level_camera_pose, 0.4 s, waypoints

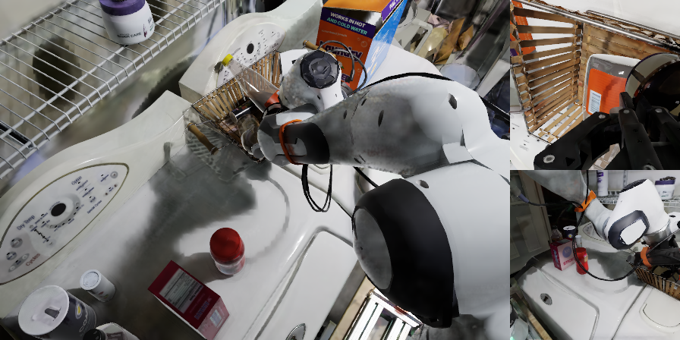R 88 674 670, -8 82 56, -54 44 -71, 6. Camera 790, 1 82 57, 100 -1 0
R522669417492582556446544429006

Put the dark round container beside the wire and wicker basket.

R522659417492591540446530422000
